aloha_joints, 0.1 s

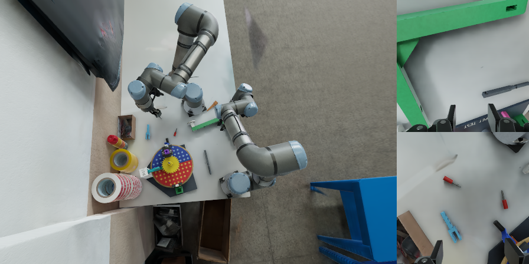R joints -54 -57 -122 -92 90 177, 286 -260 270, -1 0 -100, -63 77 1, 74. L joints -192 -98 -117 -82 119 -279, -77 -54 115, 56 28 -78, 5 93 37, 41. Camera 219 244 1429, -11 -24 -96, -91 42 0
[-3.348, -1.713, -2.036, -1.425, 2.081, -4.876, 0.47, -0.937, -0.986, -2.122, -1.605, 1.573, 3.084, 0.85]

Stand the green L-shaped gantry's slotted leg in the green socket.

[-3.395, -1.765, -2.026, -1.362, 2.140, -4.959, 0.47, -0.937, -0.986, -2.122, -1.605, 1.573, 3.084, 0.85]
